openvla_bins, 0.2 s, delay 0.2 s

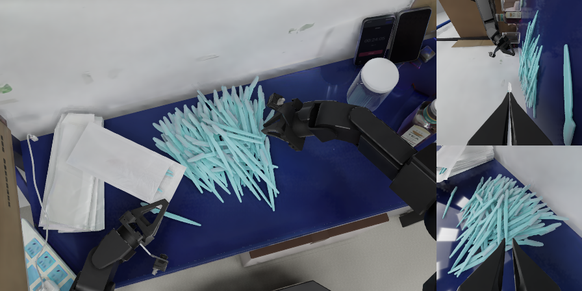R 114 -39 1212, -71 9 70, 30 -86 41, 12. L -120 129 1142, 72 -67 20, 0 28 96, 1. Camera 1221, 0 -28 -96

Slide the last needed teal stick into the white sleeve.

128 127 128 128 128 128 31 128 128 128 128 128 128 0
